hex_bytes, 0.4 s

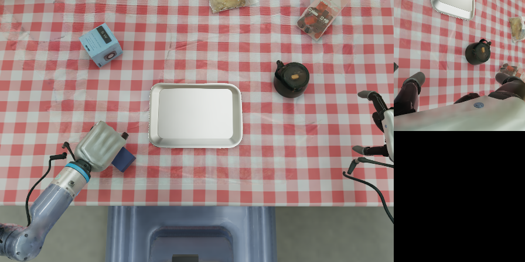R 352 658 165, -43 82 38, -2 -43 90, 99, tips 1 73 139, -8 161 142, -16 91 88, -32 91 75, -50 89 66. L -210 826 139, 0 100 0, 65 0 76, 43, tips 10 91 118, 28 128 141, 27 87 81, 43 82 71, 59 85 60. Camera 862, 2 98 22, 100 -2 0

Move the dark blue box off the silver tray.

8008008008008008000008008008008008008008008008008008008008008008008077ED86D800800800FFF800800800800800800800800800800800800800800800
